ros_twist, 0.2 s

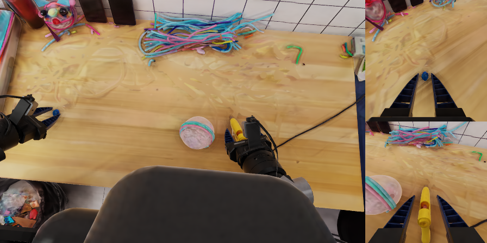R 324 -163 54, 70 22 -68, 30 -95 0, 59. L 336 439 16, 59 -39 -71, -55 -84 0, 32. Camera 123 -8 906, 24 2 -97, 9 -100 0

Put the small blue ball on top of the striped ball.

right_twist: {linear: {x: -0.022, y: -0.008, z: 0.024}, angular: {x: -0.01, y: -0.01, z: 0.01}}
right_gripper: {position: 0.060}
left_twist: {linear: {x: 0.001, y: 0.002, z: -0.002}, angular: {x: 0.00, y: 0.00, z: -0.01}}
left_gripper: {position: 0.013}
